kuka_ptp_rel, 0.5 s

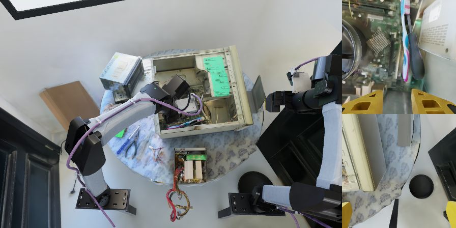R joints -13 78 97 -83 -7 -11, 279 -351 310, 46 3 -89, 2 -100 -2, 93. L joints -44 104 92 -56 -2 32, 313 19 173, 30 -24 -92, -93 -29 -23, 24. Camera -100 18 861, 52 3 -85, 3 -100 -1

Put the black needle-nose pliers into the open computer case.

L: PTP_REL {A1 0.47, A2 -7.74, A3 -2.48, A4 -4.02, A5 -2.66, A6 -18.57}
L: GRIP(22.8)
